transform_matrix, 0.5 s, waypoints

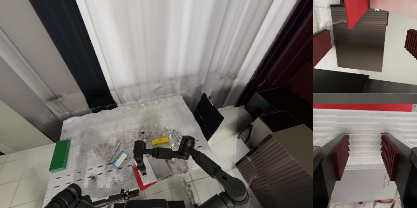R 272 81 103, 10 4 -99, 90 42 10, 34. L 135 111 30, 24 -95 -19, 5 -18 98, 86. Camera -74 -48 1244, 68 0 -73, -4 -100 -3
right matrix: -0.425 0.900 0.098 0.272 0.905 0.423 0.038 0.081 -0.007 0.105 -0.994 0.103; gripper: 0.034
left matrix: 0.969 0.048 0.243 0.135 0.248 -0.181 -0.952 0.111 -0.002 0.982 -0.188 0.030; gripper: 0.086

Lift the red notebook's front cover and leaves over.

right matrix: -0.430 0.896 0.111 0.274 0.903 0.428 0.043 0.076 -0.008 0.119 -0.993 0.101; gripper: 0.036
left matrix: 0.968 0.051 0.246 0.140 0.252 -0.183 -0.950 0.102 -0.003 0.982 -0.190 0.028
